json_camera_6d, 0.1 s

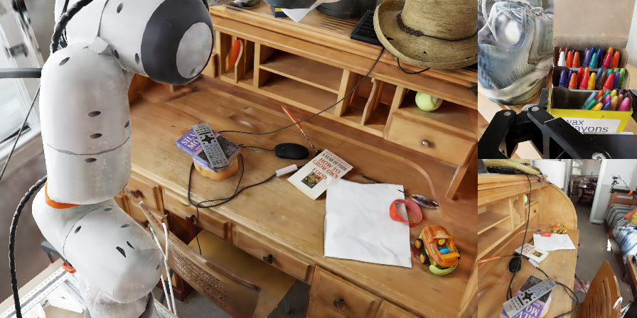R 126 -436 1100, -17 -32 93, 98 -11 14, 74. Camera 935, 1 -73 -69
{"arm": {"position": [0.126, -0.436, 1.100], "rotation": [-0.059, -0.939, -0.338, 0.983, -0.114, 0.144], "gripper": 0.074}}

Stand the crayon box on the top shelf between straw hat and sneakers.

{"arm": {"position": [0.130, -0.441, 1.105], "rotation": [-0.059, -0.938, -0.341, 0.988, -0.104, 0.117], "gripper": 0.034}}
